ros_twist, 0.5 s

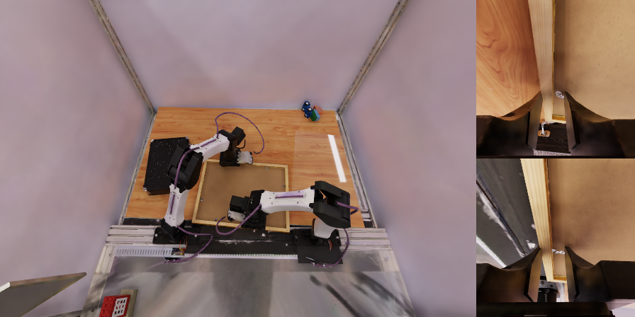R 46 -64 25, -9 3 -100, 99 -10 -10, 33. L 364 111 25, 11 -1 -99, -99 8 -11, 31. Camera -167 14 959, 51 2 -86, 1 -100 -2

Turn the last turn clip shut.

right_twist: {linear: {x: 0.000, y: 0.000, z: 0.000}, angular: {x: -0.01, y: 0.00, z: -0.01}}
right_gripper: {position: 0.032}
left_twist: {linear: {x: 0.003, y: 0.000, z: 0.004}, angular: {x: 0.02, y: 0.26, z: 0.01}}
left_gripper: {position: 0.019}
